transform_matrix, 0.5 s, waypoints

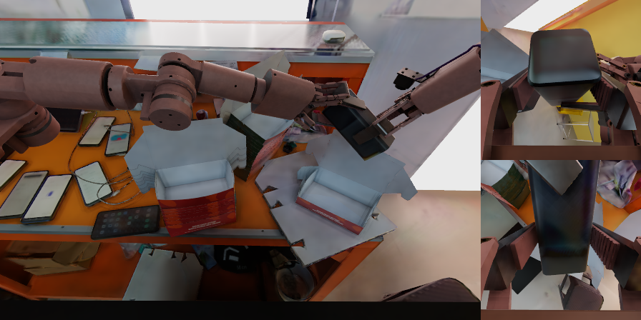R 408 -244 296, 34 34 -88, 71 -71 0, 56. L 439 -209 311, 12 -94 -33, -33 -35 88, 56. Base. Head 0 46. Camera 58 0 576, 69 1 -72, 0 -100 0
right matrix: 0.622 0.706 0.338 0.408 0.621 -0.708 0.336 -0.244 0.477 0.001 -0.879 0.296; gripper: 0.056
left matrix: 0.938 -0.325 0.119 0.439 -0.001 -0.346 -0.938 -0.209 0.346 0.880 -0.325 0.311; gripper: 0.056
base: 0.000 0.000 0.000
head: 0.000 0.799

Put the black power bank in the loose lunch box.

right matrix: 0.625 0.706 0.332 0.407 0.625 -0.708 0.329 -0.246 0.468 0.002 -0.884 0.292; gripper: 0.016
left matrix: 0.940 -0.321 0.118 0.439 0.001 -0.343 -0.939 -0.209 0.342 0.883 -0.322 0.313; gripper: 0.076
head: 0.000 0.797
